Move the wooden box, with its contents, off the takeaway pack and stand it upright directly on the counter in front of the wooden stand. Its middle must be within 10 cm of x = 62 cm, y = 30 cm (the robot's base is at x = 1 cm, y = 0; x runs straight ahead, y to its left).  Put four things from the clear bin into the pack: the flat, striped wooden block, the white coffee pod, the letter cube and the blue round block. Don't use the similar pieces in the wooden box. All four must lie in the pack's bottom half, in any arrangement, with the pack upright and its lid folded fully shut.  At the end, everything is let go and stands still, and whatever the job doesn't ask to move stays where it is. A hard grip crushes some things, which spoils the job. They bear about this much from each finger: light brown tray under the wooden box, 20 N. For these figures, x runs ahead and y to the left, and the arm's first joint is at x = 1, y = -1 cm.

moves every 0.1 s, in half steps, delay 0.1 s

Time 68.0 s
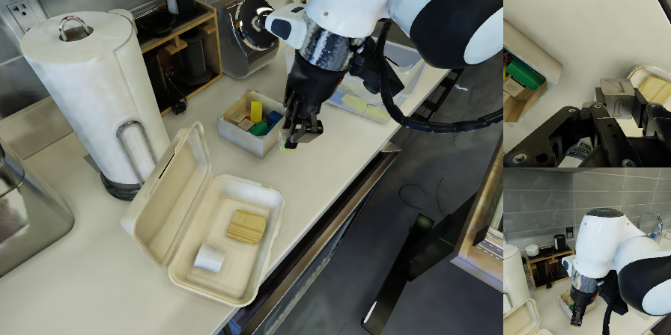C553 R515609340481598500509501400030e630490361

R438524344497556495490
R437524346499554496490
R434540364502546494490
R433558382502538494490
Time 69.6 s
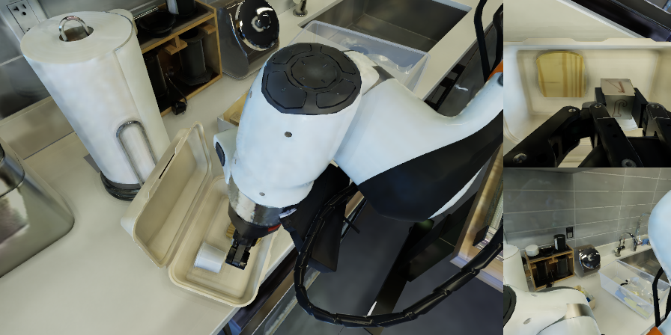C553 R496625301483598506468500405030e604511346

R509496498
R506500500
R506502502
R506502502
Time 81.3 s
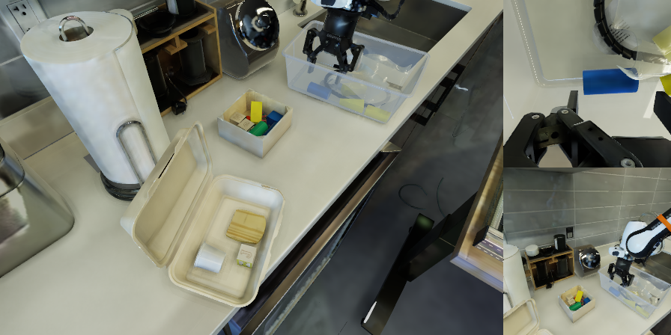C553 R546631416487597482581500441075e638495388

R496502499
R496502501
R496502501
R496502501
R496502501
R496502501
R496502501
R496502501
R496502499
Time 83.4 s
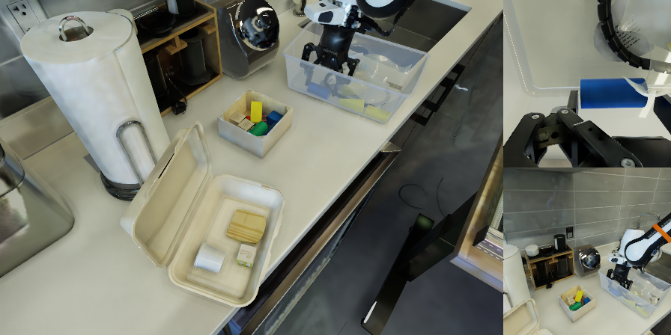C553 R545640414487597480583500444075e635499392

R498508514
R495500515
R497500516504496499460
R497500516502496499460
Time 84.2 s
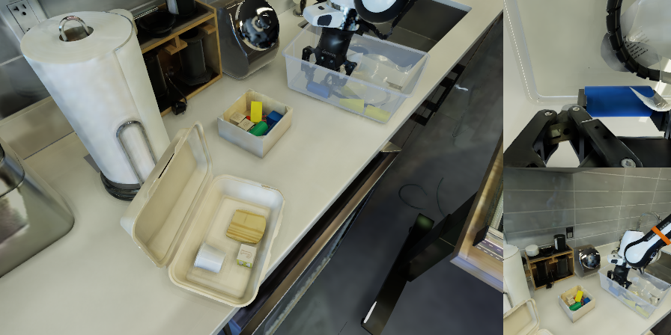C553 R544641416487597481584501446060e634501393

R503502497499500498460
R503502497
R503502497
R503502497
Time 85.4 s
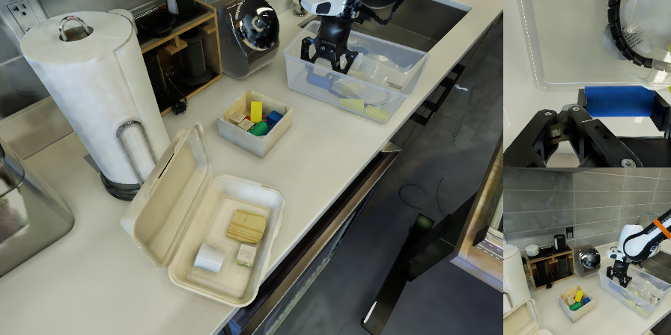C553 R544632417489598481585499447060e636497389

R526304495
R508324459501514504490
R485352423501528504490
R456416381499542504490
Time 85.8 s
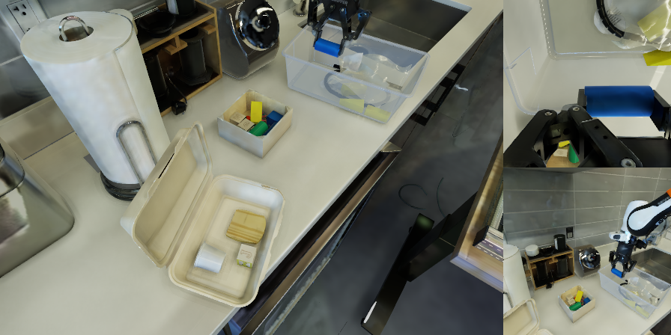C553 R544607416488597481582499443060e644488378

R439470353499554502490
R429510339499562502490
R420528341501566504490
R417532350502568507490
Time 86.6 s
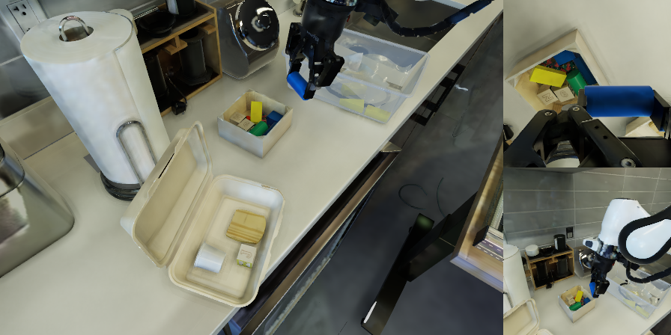C553 R522606372480598492540500408060e638486366

R393528362498570508490
R389526361497568510490
R385526362495568509490
R385528362496566507490
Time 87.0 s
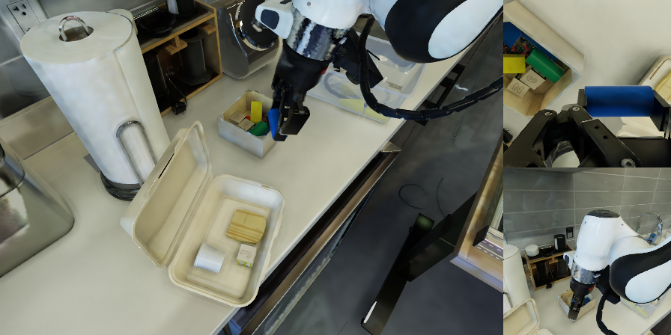C553 R509610350477597500508502400060e627492362

R386530362496564505490
R392548378497554503490
R398562395499544504490
R415568429499530504490
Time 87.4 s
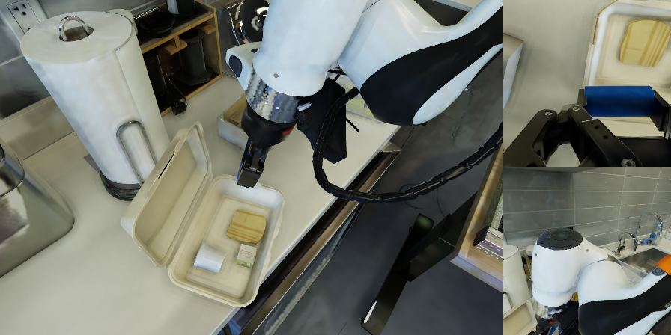C553 R496616328476597506479501402060e614501354

R430568456499520502490
R449544481498512501490
R466518496498508501490
R477498501499506502490
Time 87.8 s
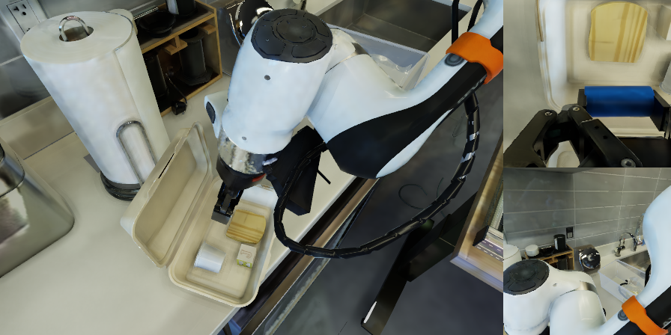C553 R488626321476597508471501404060e604511349

R487486502499506502490
R492484498
R495486496
R499490496
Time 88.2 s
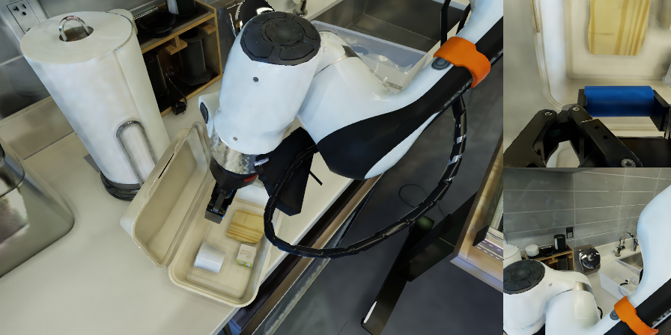C553 R486626321476597508470501405060e603513349

R501494496
R502496499
R504498499
hold
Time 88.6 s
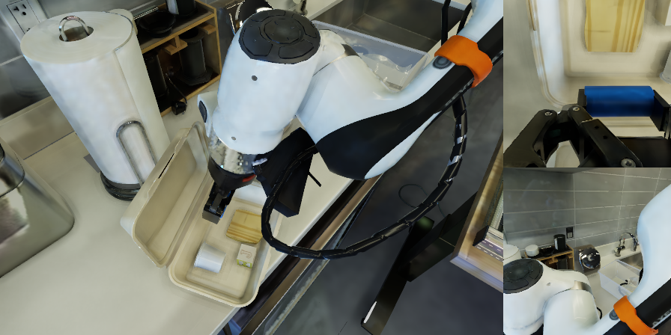C553 R485626321476597508468500405060e603513349

hold
hold
hold
hold
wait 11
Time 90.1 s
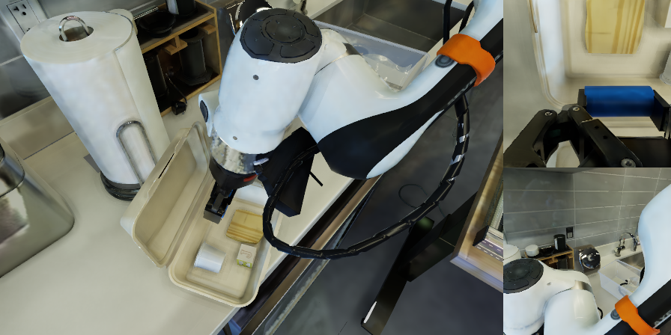C553 R486625321476597508468500405060e603512349

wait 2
R494520500
R492538500
R487560500
R482578499
R475582499
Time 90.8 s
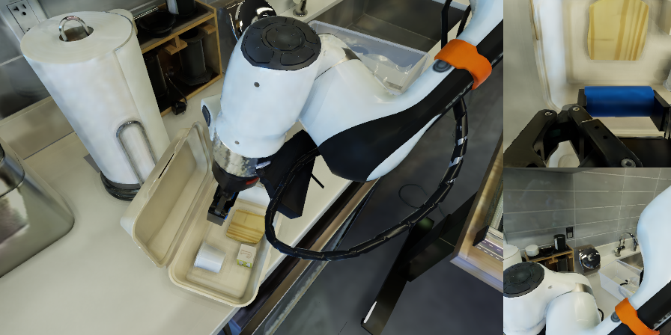C553 R487629321477597509469501405060e602513349

R471578500
R467564499500502506490
R465552498500502506490
R466534496500502506490
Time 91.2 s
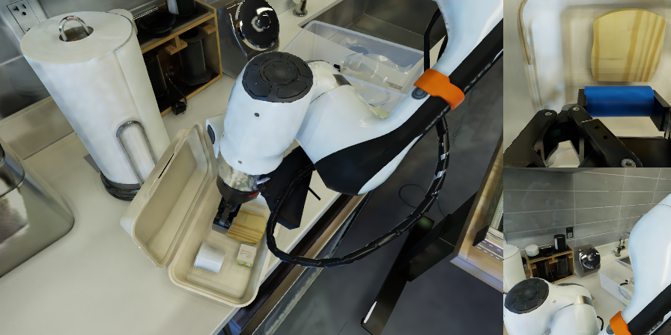C553 R488638322478597508468501405060e600518349

R466522494500500506490
R468516495502500507514
R471516493502500507512
R471514493502500507512
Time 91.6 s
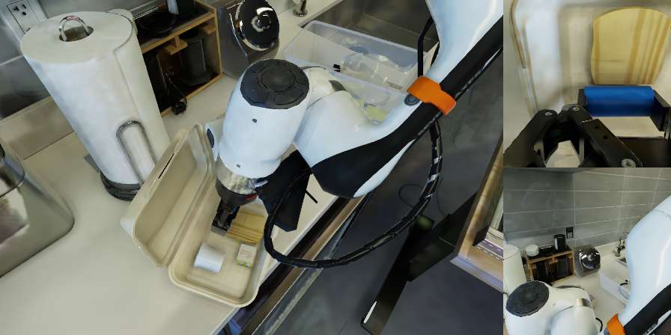C553 R487640322478597508468500405063e599519349

R471514493502500507506
R475514495
R482512497
R490506499
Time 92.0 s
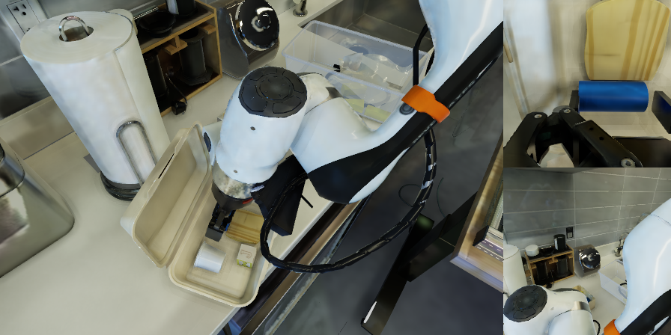C553 R485641321476597509468500405072e598521348

R495502503
R499496504
R501496502
R504496501
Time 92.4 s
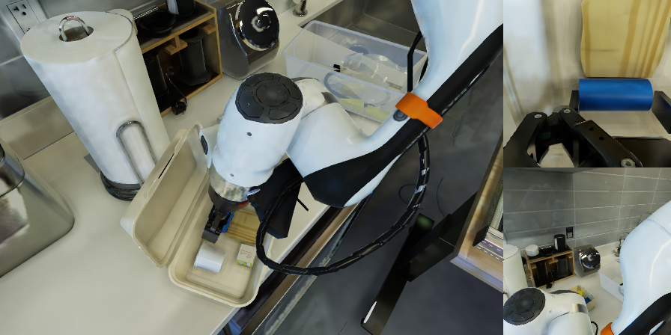C553 R483642321475596509468500405072e597522347

R515476500
R521456498
R534420498
R549388496
R561368493499500496460
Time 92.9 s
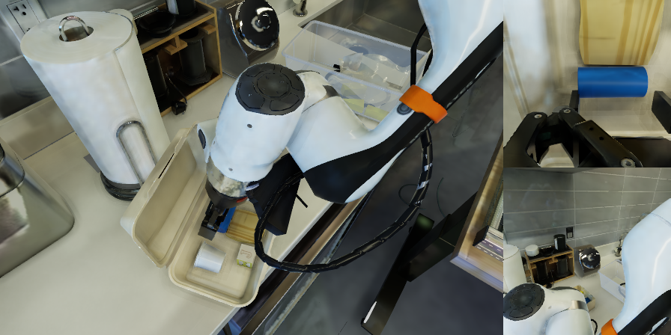C553 R482637321473596509468500405072e598520347

R569356493498500491460
R564356494499502489460
R556358494497500489460
R548366493497498489460
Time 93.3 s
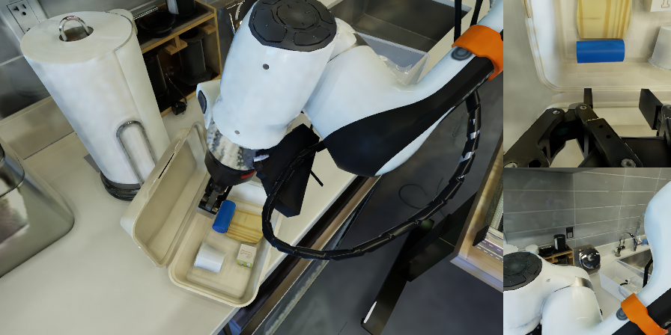C553 R484617319471595510467500406045e606509347

R542372492497496489460
R538394492497496489470
R531414493497494491479
R529448494497494491489
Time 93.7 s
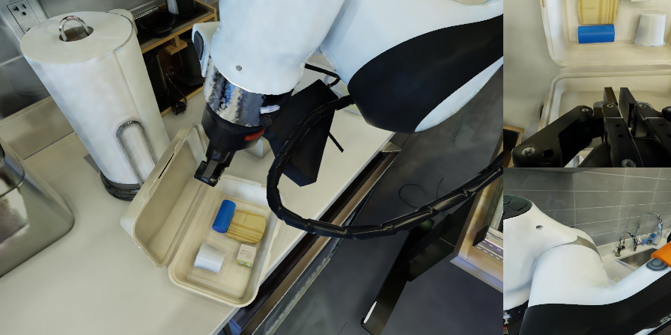C553 R486598318472595510466500406007e612502347

R526476495497494491500
R526494497497494489500
R524502497497494489500
R525500495495494488500
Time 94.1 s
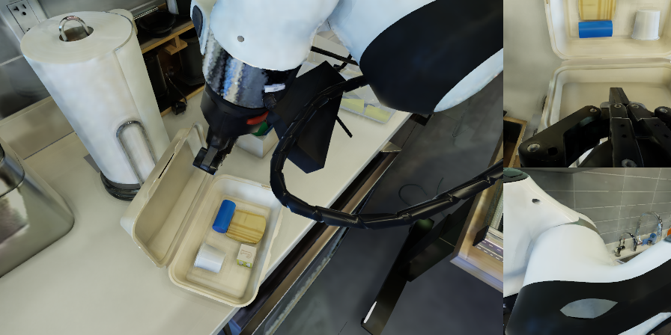C553 R486593318471595511466500406000e614500347

R523500494495494490500
R518498497496494493500
R513496500497496495500
R508496500
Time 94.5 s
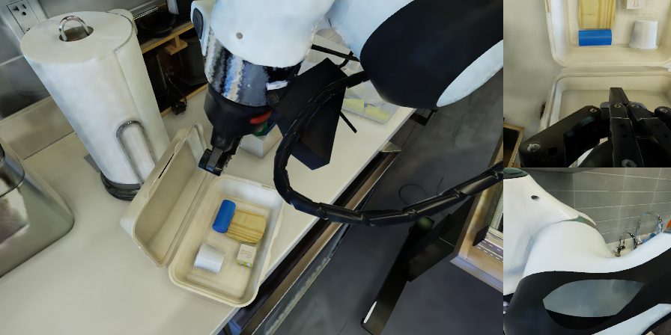C553 R488594317475596508468500405000e614500348

R506496500
R502498499
hold
hold
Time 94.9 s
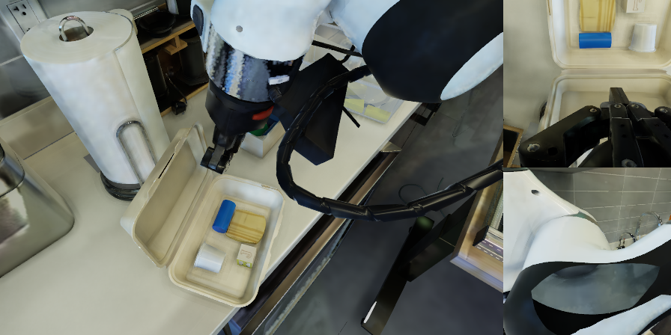C553 R489593317476597508468500405000e615499348

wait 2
R481488507503500505500
R461476511503500509500
R428460518506500514500
R400448527509500519500
R382460534511498520500
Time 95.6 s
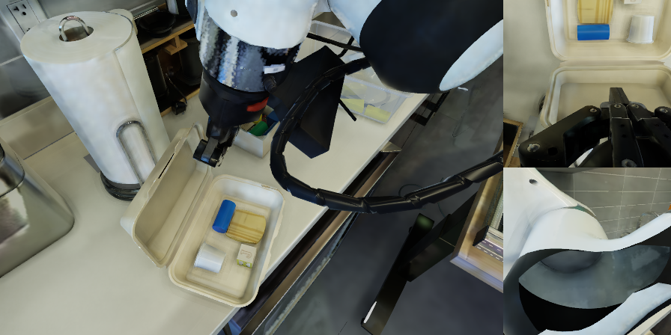C553 R485589318473596508468499405000e614500348

R373478533511498518500
R371500533510498515500
R370512530509500513500
R377528528509500511500
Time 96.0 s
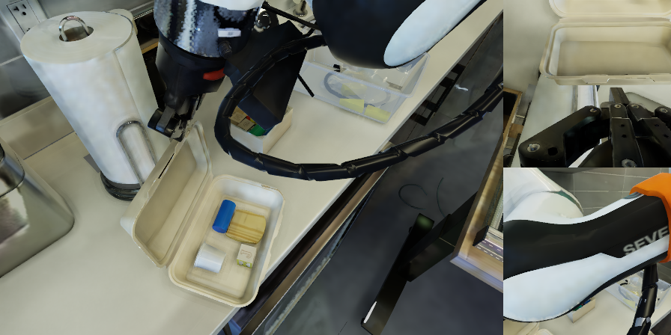C553 R472583323465593509469498405000e609505348

R384540526509500511500
R410560515510500509500
R435576508508500507500
R456586502508498507500
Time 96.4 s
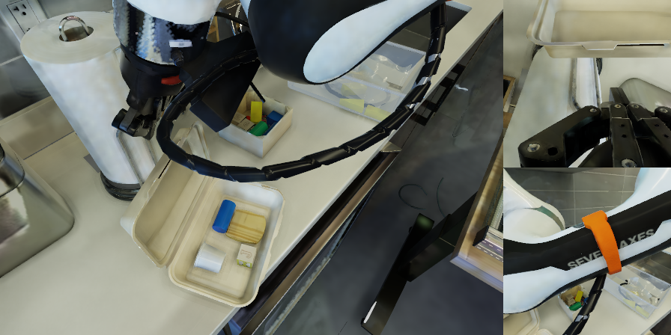C553 R460588327463592510468498405000e601516348

R467584499508498507500
R487562494508500509500
R505540489507500511500
R530518484505502510500
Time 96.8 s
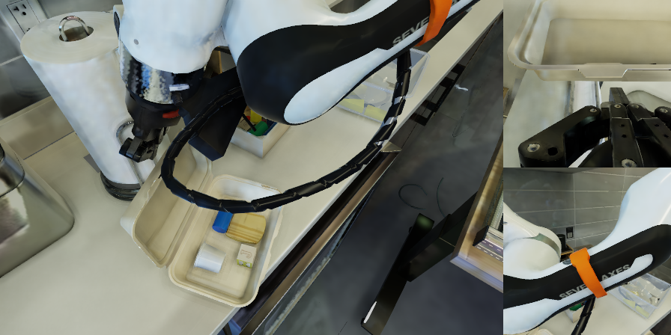C553 R459600327463592511470499405000e598521347

R552504480506502508500
R575496480507504506500
R587492482507504506500
R595500482507504504500
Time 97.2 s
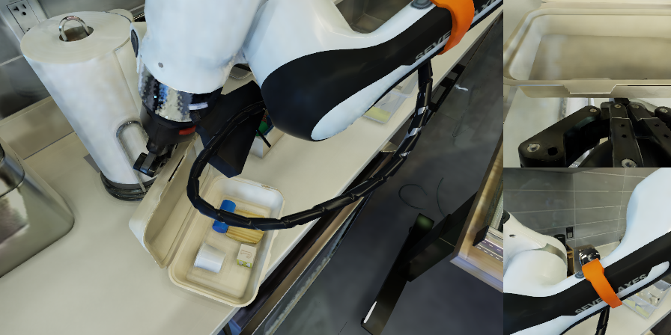C553 R464601322462592510470498405000e601516347

R598510485505504504500
R595526489506504502500
R592538492504502501500
R586548492502502501500
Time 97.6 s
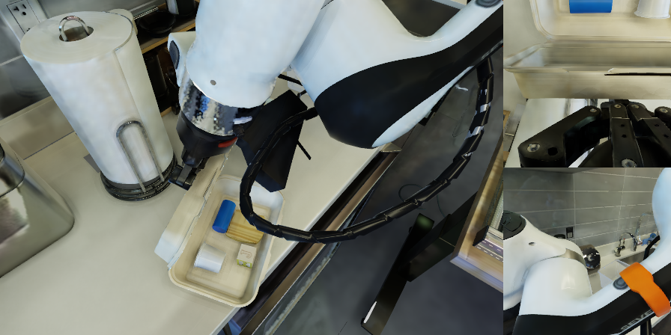C553 R476603319464593511470499405000e607507347

R579552492502502501500
R571548494502502501500
R562542493
R552508507499502502540
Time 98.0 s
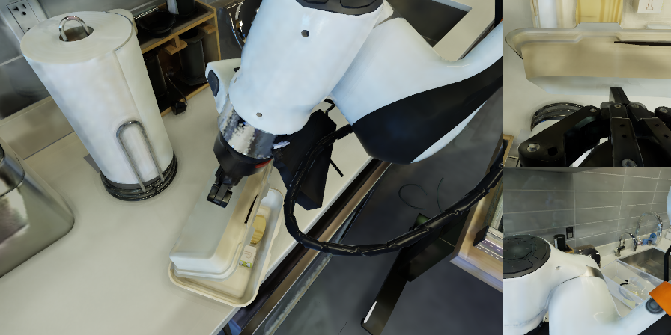C553 R488611317468594510470500405000e611503347

R544478519500502500540
R547438537499502498540
R555412548496502493540
R568400553495500488540
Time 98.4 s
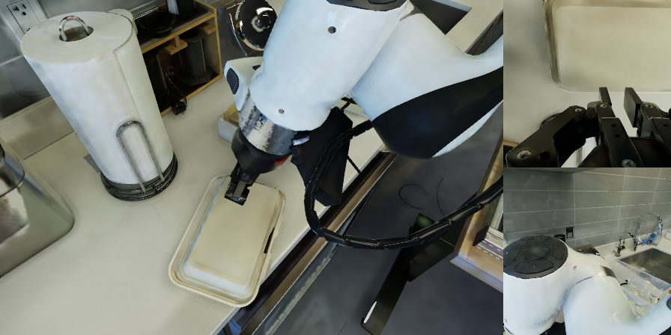C553 R493609319470595510469500405026e615499348

R575394556496500484540
R568412545498498487540
R558430536497498489540
R540462520498498493531
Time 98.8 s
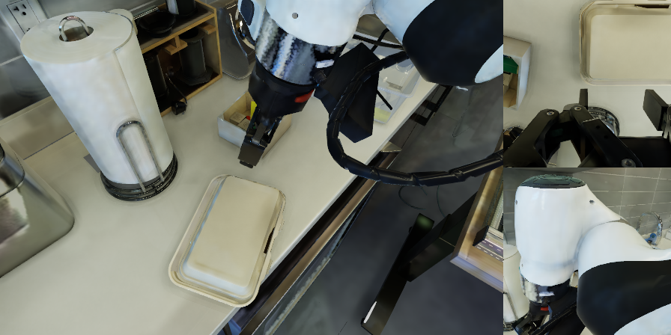C553 R501594327477597508468500405062e625492350

R524486509499498496522
R514502502501498498513
R507506498
R505504497
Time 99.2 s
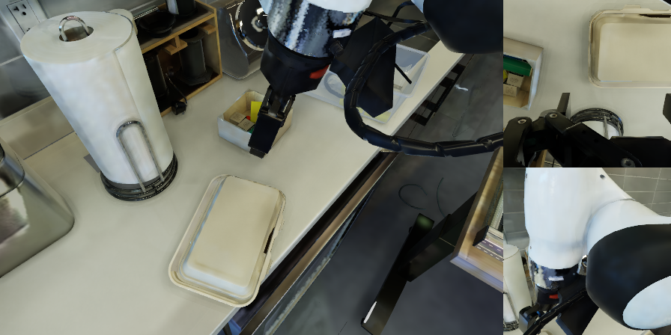C553 R505590329479597508468501405089e629489351

hold
hold
hold
hold
